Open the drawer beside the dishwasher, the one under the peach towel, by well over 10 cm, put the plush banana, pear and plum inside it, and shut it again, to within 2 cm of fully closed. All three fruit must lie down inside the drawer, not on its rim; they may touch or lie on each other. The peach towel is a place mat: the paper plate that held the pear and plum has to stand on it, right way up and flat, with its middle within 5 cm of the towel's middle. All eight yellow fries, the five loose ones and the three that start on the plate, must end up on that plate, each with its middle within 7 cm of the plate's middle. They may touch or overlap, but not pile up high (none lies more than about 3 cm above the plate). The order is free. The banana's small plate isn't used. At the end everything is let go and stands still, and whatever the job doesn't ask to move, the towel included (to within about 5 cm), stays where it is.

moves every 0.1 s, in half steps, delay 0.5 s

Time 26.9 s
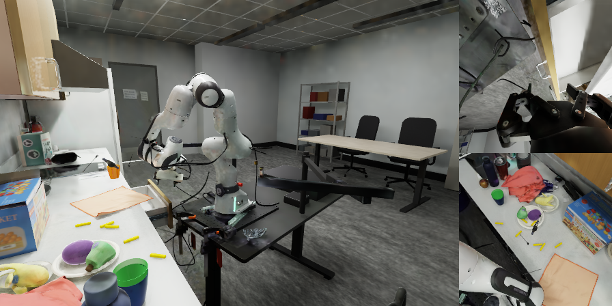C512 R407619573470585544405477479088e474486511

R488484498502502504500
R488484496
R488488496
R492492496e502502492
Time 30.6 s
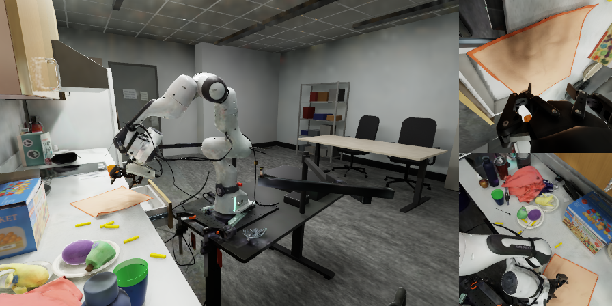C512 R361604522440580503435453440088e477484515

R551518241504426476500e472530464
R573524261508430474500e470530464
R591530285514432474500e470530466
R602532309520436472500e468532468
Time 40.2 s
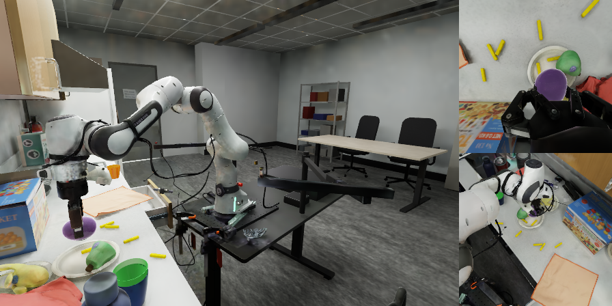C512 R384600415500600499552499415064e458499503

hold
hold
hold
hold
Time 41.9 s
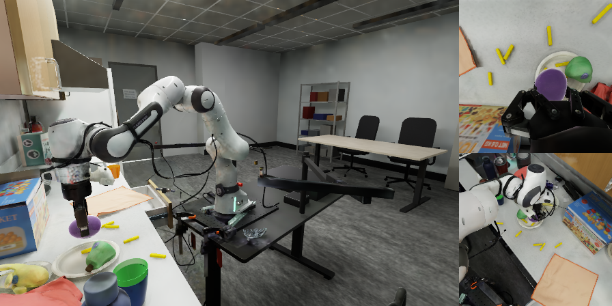C512 R383604425502600505554503416064e461497503

R485476606494498506490e560464519
R487472608492498506490e560462525
R491468606488500506490e558462531
R495468602486500506490e554462537
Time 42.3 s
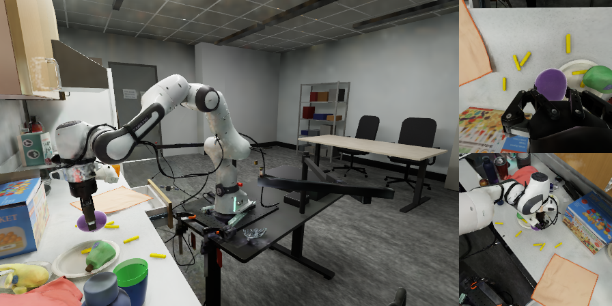C512 R380605440502600509556507417064e467494503

R499470598482500506490e551464543
R503472592480500506490e545466547
R507476586478502504490e541468549
R509480578478502504490e535470550
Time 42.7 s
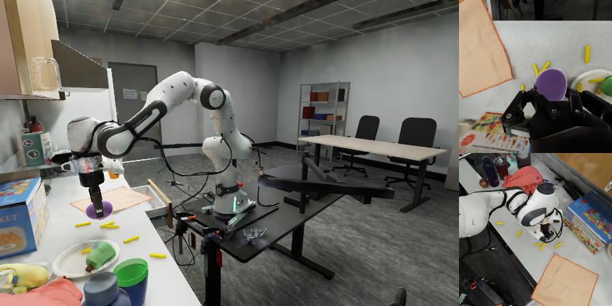C512 R378602458502600508555505417064e474490505

R509486568476502504490e529472552
R509490558476502506490e525474550
R507492550478502506490e521478548
R505494540480502506490e517480546
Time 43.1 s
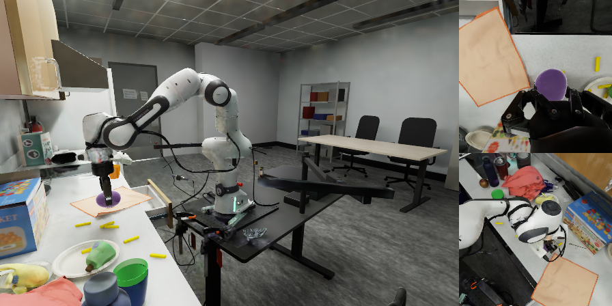C512 R378600476503600500553498415064e480485510

R502492530482502508490e513484540
R496490522484502508490e510488534
R488488512488500510490e508490528
R480484502492500510490e506494518
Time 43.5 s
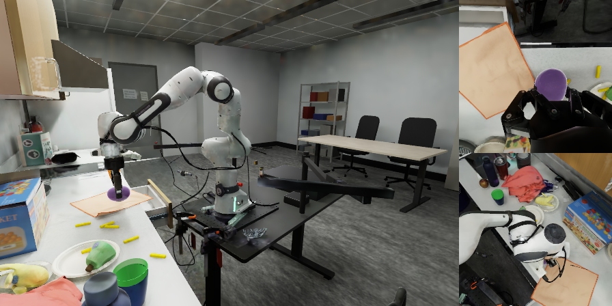C512 R383601489506599490550488414064e484482516

R472480494494498512490e504496512
R468476488496498512490
R464474488498498514490
R464472488500498514490
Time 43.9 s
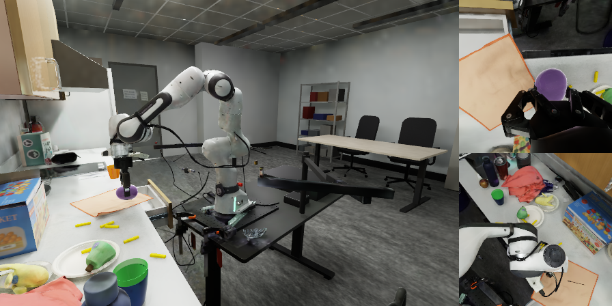C512 R387603495508598483548481414064e485480521

R462472488500498514490
R468476490500500510490
R476480492500500508490
R486486496
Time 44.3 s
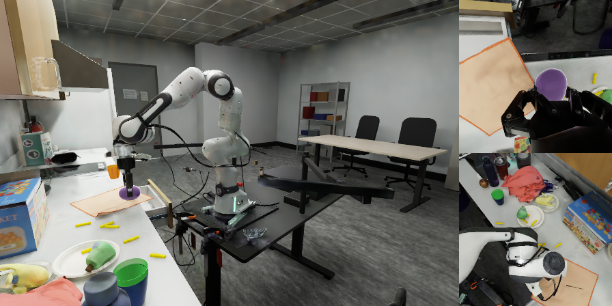C512 R388604496509598480548478415064e485480523

R494492500
hold
hold
hold
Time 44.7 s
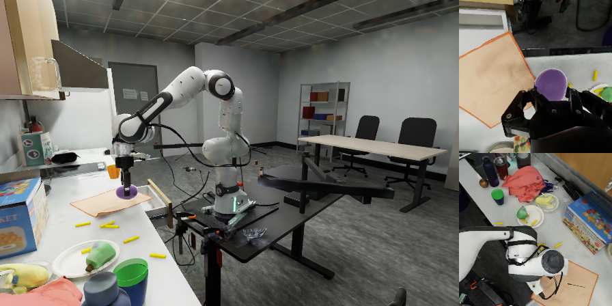C512 R385602495504598480549480415064e486480523

hold
hold
R504504506e500502494
R506508520506498500490e508506478
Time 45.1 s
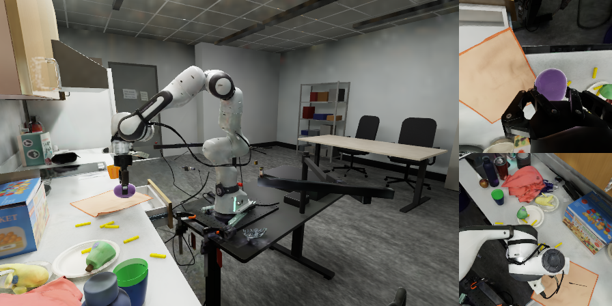C512 R383600494502598479549481415064e486480523

R509516542512498500490e519514452
R513524572520498500490e529526420
R519532602528498502490e539542388
R522538628534500502490e544562359
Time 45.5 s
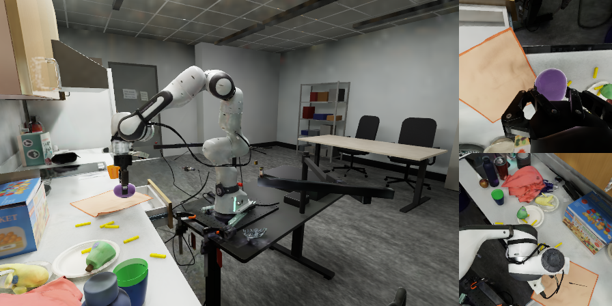C512 R383600494502598480549481415064e486480522

R526542648540500504490e544586339
R528542664544500505490e538610324
R530540674548502503490e528632322
R530536680550502503490e514648330
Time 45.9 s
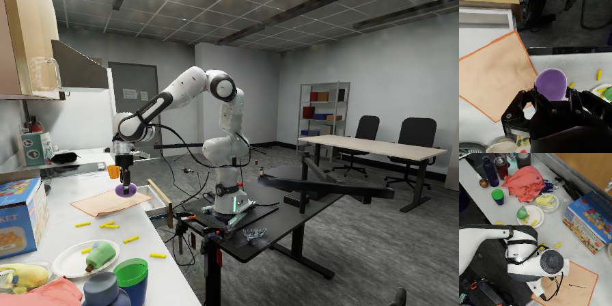C512 R384602500501599484550486415064e489482515

R532528678548504501490e502658344
R532522668544504501490e494660364
R530514652538504500490e487650390
R526510626532504500490e483630416
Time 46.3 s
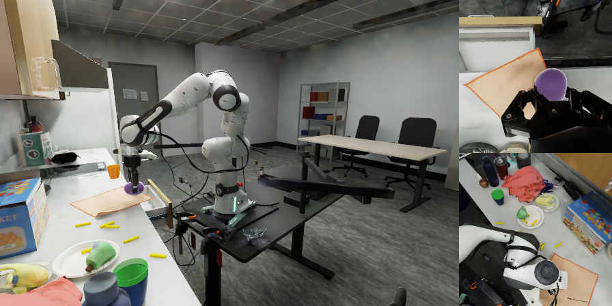C512 R387606520498600498551499414064e494492497

R521508592524504498490e485600442
R517508558516502496490e486566464
R512510534510502496490
R510512520504502496490
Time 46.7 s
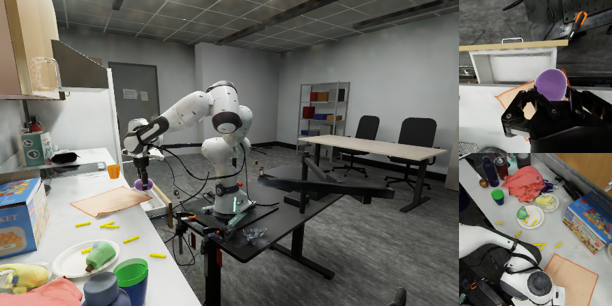C512 R390609542495599516550516415064e495509480

R510514514
R510514512
R510514512500504496490
R508512512
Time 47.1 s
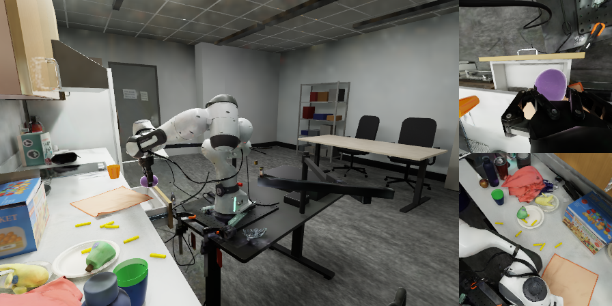C512 R392608552494596526550526417064e495520472

R506510508
R502506504
hold
hold
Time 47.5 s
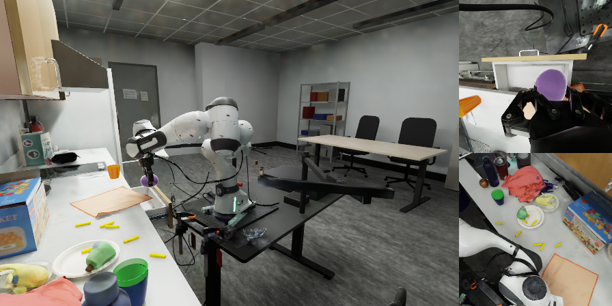C512 R392608552495596527550526417064e495522471

hold
hold
hold
hold
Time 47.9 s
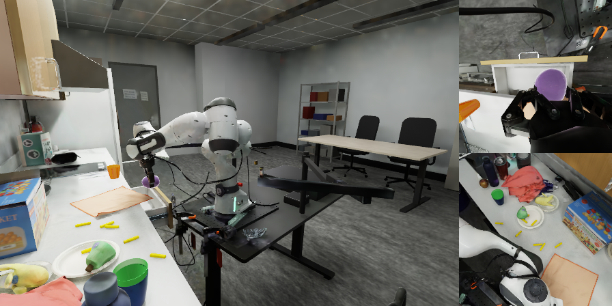C512 R393610554496596527549526416064e493523471

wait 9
R500502502
R500506504
R496530518502502502490
R490556532504506504490
R481574552506506506490
R477582568508506506490
R473580574508506504490
R461570576506502504490
R447562573506500502490
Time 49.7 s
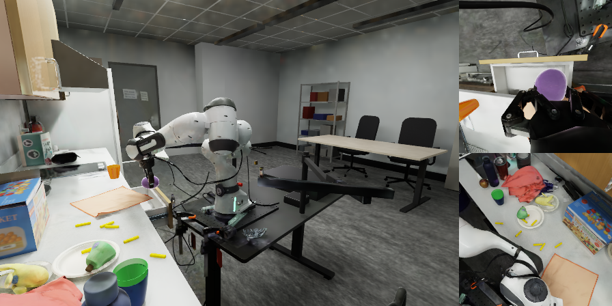C512 R392612553496596527548526416064e492523471

R439556571
R437556573504496502490
R435556573504496502490
R437558573506496502490
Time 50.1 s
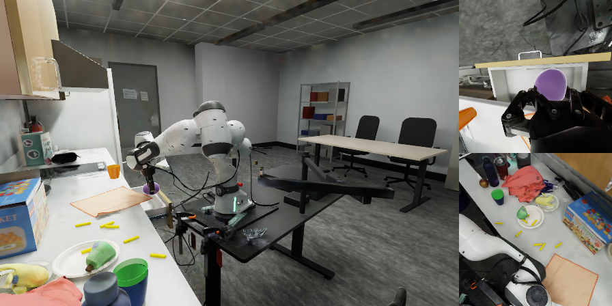C512 R390625562494595530545529415064e481527471

R439558575506498502490
R441560575506500504490
R443560577506500504490
R445560579508500504490
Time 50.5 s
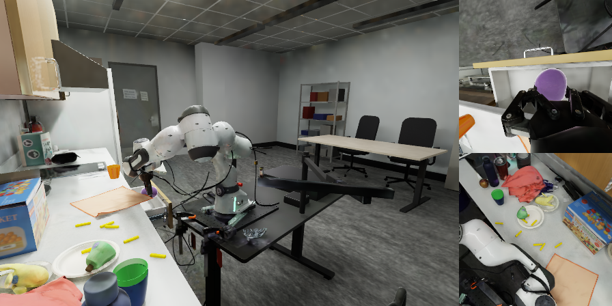C512 R382633571494595531545530416064e467531474

R445560579508502504490
R445560579508502504490
R449554571508502504490
R455548565506500504490
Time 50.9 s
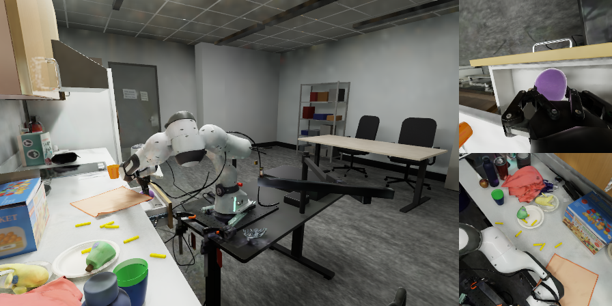C512 R375642580493594532544532416064e454537478

R463536552506500504490
R471526542504500504490
R480516528504498504520
R488508518504498502520
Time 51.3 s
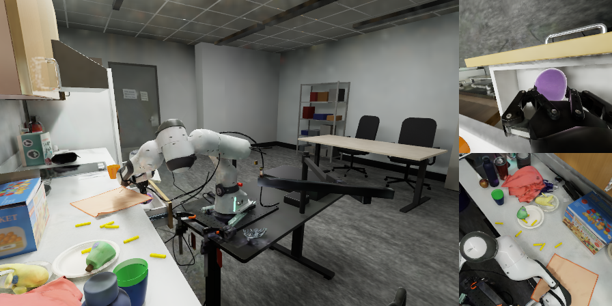C512 R368650590492594534542534416064e444545484

R492502512502498502520
R494500510502498502514
R496500510502498502505
R498500512
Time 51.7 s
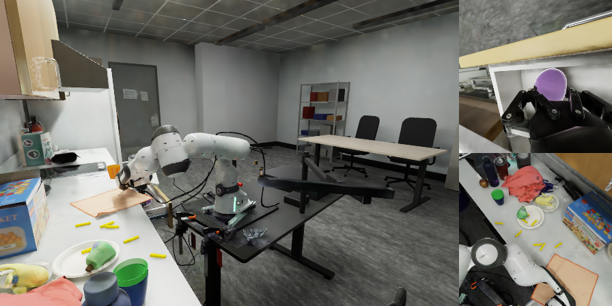C512 R364655595492593536541536416064e439550488

R500502510
R500502508
hold
hold
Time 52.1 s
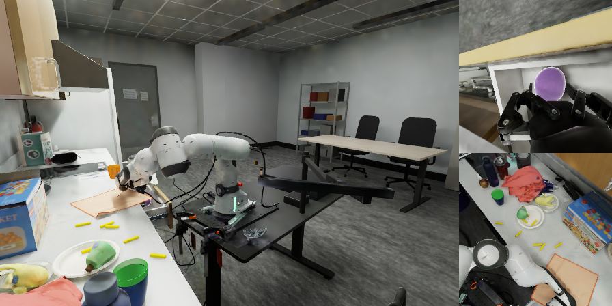C512 R363655596491593536541537417084e438551488

R498498496
R498498494
R502496492
R504494490
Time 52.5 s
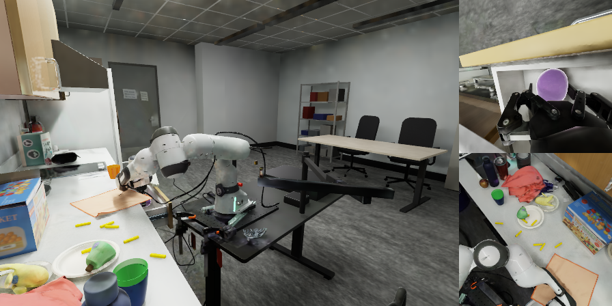C512 R364656597491592537541538417084e438551489

R526464466500504504500
R547434443500508506500
R569406419500512510500
R585388403500514510500
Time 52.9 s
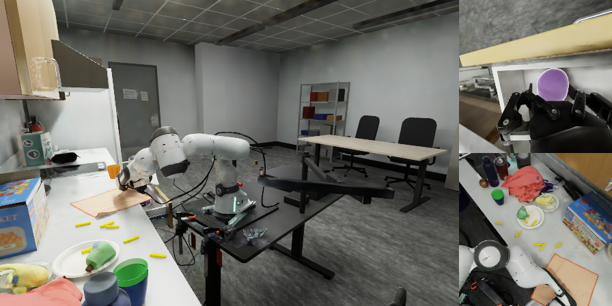C512 R363656597490592537542538417084e438551489

R595384397498514508500
R601386397496514504500
R601390401494512502500
R599392403490512500500
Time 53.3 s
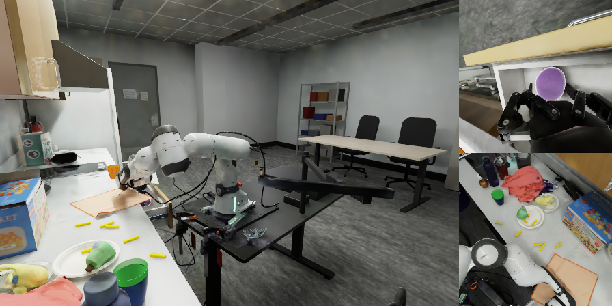C512 R364652595489592538540539417084e441548486

R597394403488510498500
R595396403488510498500
R591400405490510498500
R587406409490510498500
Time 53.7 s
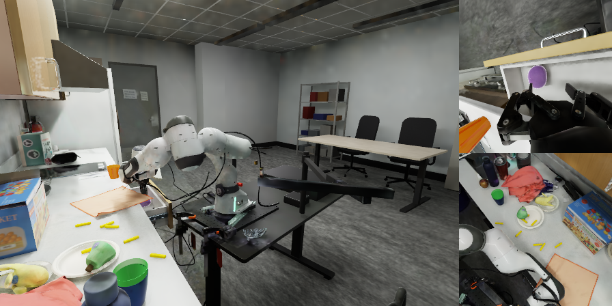C512 R374635579484591539535542416084e461537475

R567434439494510498500
R546460467496510498500
R530480490498510498500
R520486502500510498500
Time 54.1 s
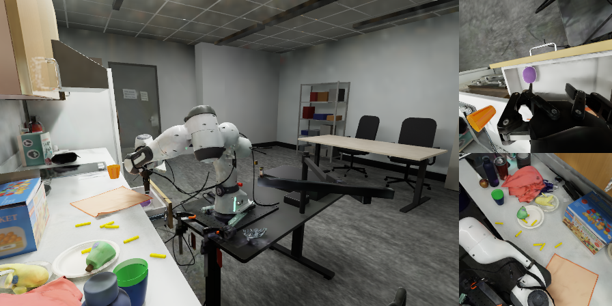C512 R384620565485592536534539414084e481529470

R516486502500508498500
R512486500500508498500
R510486498
R506490494
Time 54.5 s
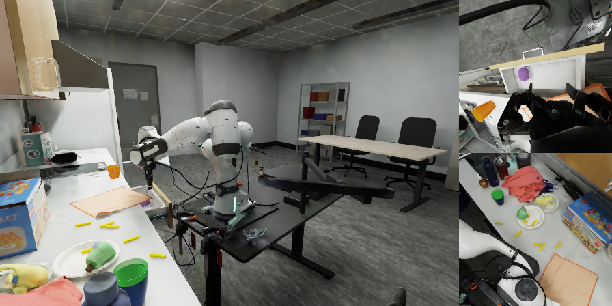C512 R390613557485593533533536413084e495525470

R504494494
R502498494
hold
hold
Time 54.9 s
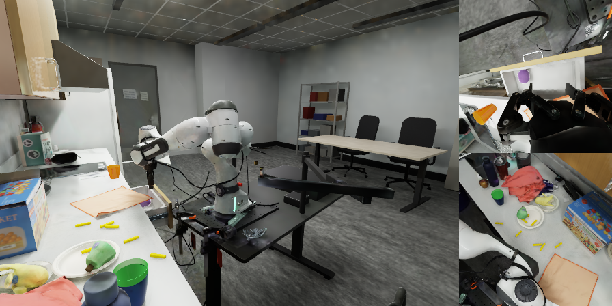C512 R392612558487593534531536412084e496525470

hold
R500500504
hold
hold
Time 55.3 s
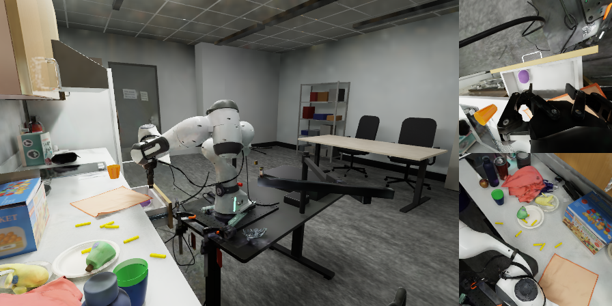C512 R392611557487593533530536411084e497525470

hold
hold
hold
hold
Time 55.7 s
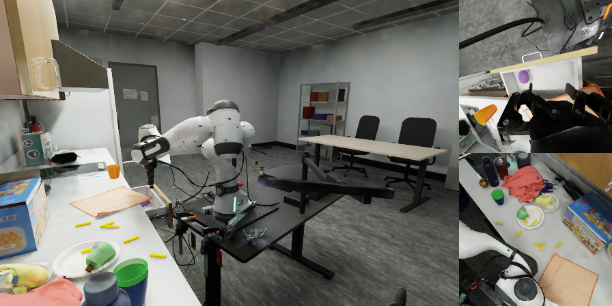C512 R392611557487593534530536411084e497525470

R492502488498496500500e500498500
R475502458496490498500e500498500
R451504409492478496500e502496502
R424504349490464492500e502496502
R407504291486450488500e504494502
R403500241484438486500e502490504
R430500303488452488500e496490504
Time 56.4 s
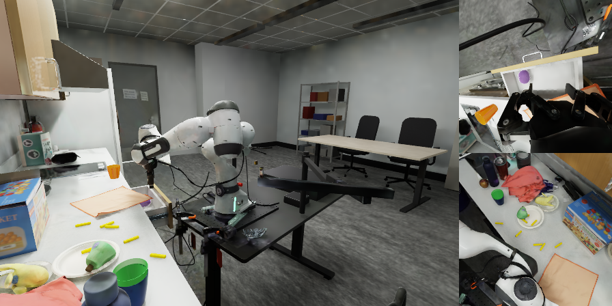C512 R392611557487593534530536412084e497526470

R443494277488446486500e494486506
R459490245486438482500e492482508
R471490296488450486500e488480508
R485482254486442484500e490476510
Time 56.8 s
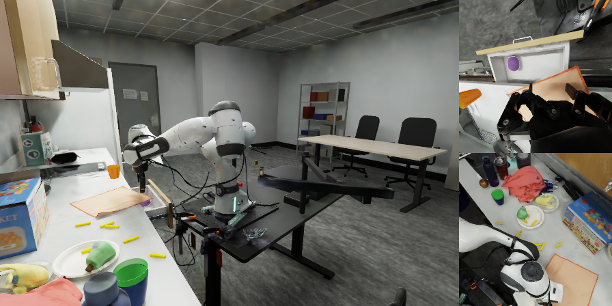C512 R381612531485596526549529418084e499526469

R511474224486434480500e490474512
R515478282488448482500e486472512
R537466256488442482500e488470512
R563458245488436480500e488470512
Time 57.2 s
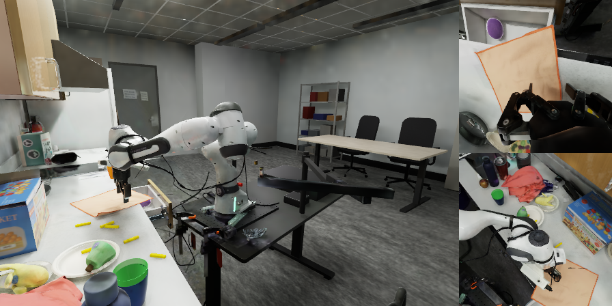C512 R375611501485597518568523430084e501527469

R552466303488448484500e486470512
R573456293490444484500e488472512
R589450299490442482500e488472512
R607444293492440482500e486472512
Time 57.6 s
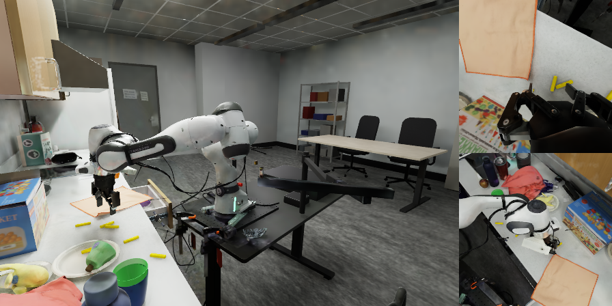C512 R377608462488599510587515454084e503526469

R610442311492444484500e486472512
R598448349494452486500e486474510
R569460401494464488500e484478510
R537476446496478490500e480480508
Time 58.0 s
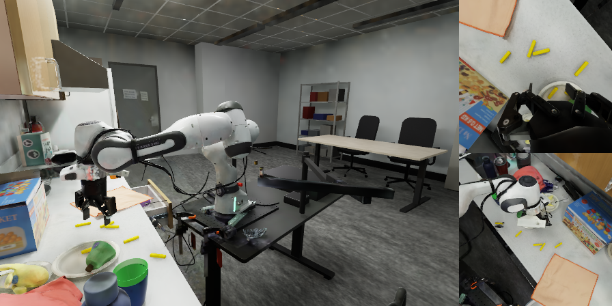C512 R387603430493600504597508479084e504526470

R512486478496488492500
R504492490496492492500
R502494492496494492500
R504496492496494492500
